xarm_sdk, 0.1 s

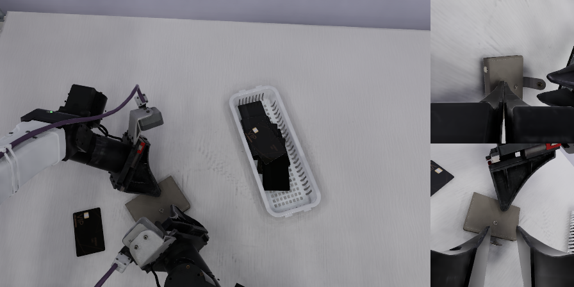R 272 93 67, 76 58 -29, 65 -64 40, 39. L 337 124 31, -6 -81 -59, -61 -44 66, 0. Camera 138 0 752, 38 2 -92, 5 -100 0
right.set_servo_cartesian([272.3, 92.9, 67.1, 126.1, -60.0, 95.3])
right.set_gripper_position(386)
left.set_servo_cartesian([337.0, 124.1, 31.0, 131.5, -27.6, -26.3])
left.set_gripper_position(0)

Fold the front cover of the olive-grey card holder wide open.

right.set_servo_cartesian([266.2, 98.0, 65.9, 120.6, -45.7, 106.1])
right.set_gripper_position(390)
left.set_servo_cartesian([329.0, 138.0, 6.0, 136.8, -24.2, -29.2])
